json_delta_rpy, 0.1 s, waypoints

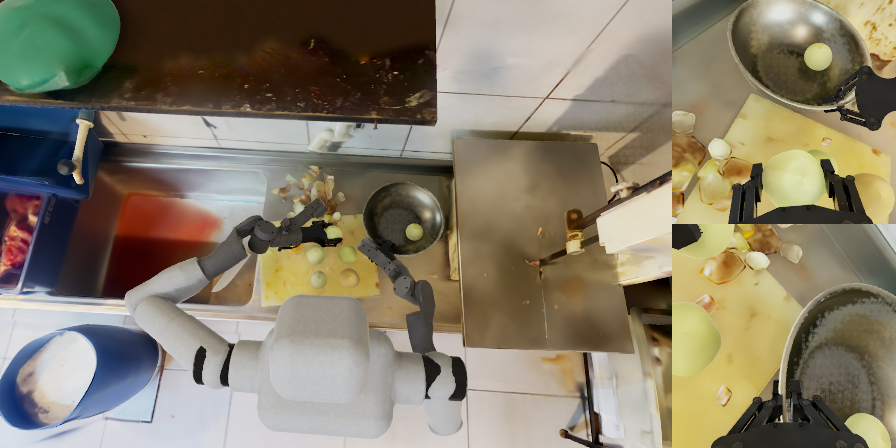R 373 -130 337, 69 31 -66, 68 -59 43, 7. L 385 10 392, 27 -74 -61, -81 -52 28, 56. Camera 44 -17 1550, 30 2 -95, 6 -100 0

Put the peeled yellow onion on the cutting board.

{"right": {"position": {"x": 0.7, "y": 0.6, "z": -0.4}, "rotation": {"roll": 0.1, "pitch": 0.2, "yaw": -0.2}, "grip": 0.00}, "left": {"position": {"x": -28.0, "y": 61.4, "z": -7.1}, "rotation": {"roll": 0.9, "pitch": -0.8, "yaw": 1.9}, "grip": 0.21}}
